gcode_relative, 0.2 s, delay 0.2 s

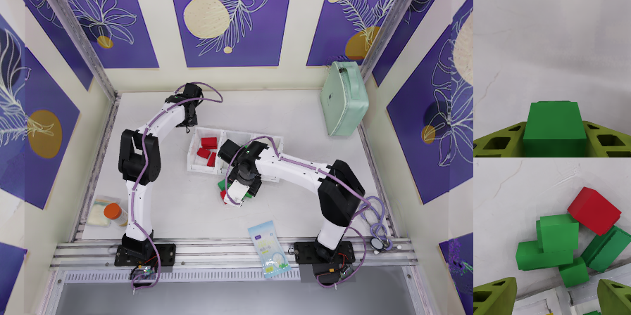R 211 -29 94, 7 12 -99, 46 88 13, 56. L 513 217 90, 45 31 -83, 24 -94 -23, 31. Camera -164 -11 946, 50 0 -86, -1 -100 -1

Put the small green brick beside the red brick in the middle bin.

T1 G91 G1 X0.4 Y-0.2 Z-0.8 A0.2 B0.0 C-0.1 S56.6
T2 G91 G1 X-19.1 Y-27.6 Z19.8 A2.2 B3.9 C-16.0 S18.4
